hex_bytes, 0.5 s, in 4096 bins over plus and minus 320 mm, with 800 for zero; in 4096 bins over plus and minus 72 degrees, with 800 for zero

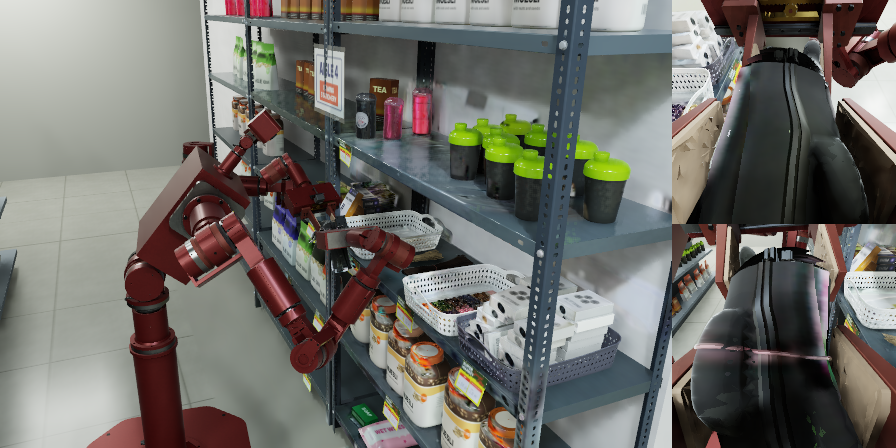R -7 578 1491, -34 31 89, 94 0 35, 40. L -26 561 1537, 41 42 -81, -90 4 -43, 47. Base. Head -10 51. Camera 814, 0 34 94, 100 0 0

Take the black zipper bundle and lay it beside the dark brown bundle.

800800800800800800FFF8038028007FF800800127800800800800800
